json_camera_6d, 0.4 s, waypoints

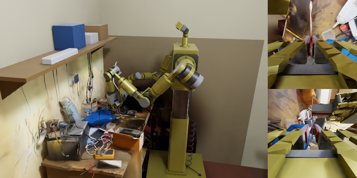R -145 140 1863, -36 67 -65, -16 -73 -67, 15. L -120 168 1804, 16 73 66, -84 46 -30, 4. Camera 928, 0 -94 -34
{"right": {"position": [-0.145, 0.140, 1.863], "rotation": [0.920, 0.134, -0.368, -0.160, -0.729, -0.665], "gripper": 0.015}, "left": {"position": [-0.120, 0.168, 1.804], "rotation": [0.522, 0.505, -0.687, -0.838, 0.455, -0.302], "gripper": 0.004}}

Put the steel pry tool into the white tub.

{"right": {"position": [-0.148, 0.141, 1.859], "rotation": [0.920, 0.139, -0.367, -0.153, -0.733, -0.663], "gripper": 0.015}, "left": {"position": [-0.120, 0.169, 1.804], "rotation": [0.523, 0.505, -0.687, -0.837, 0.455, -0.303], "gripper": 0.000}}
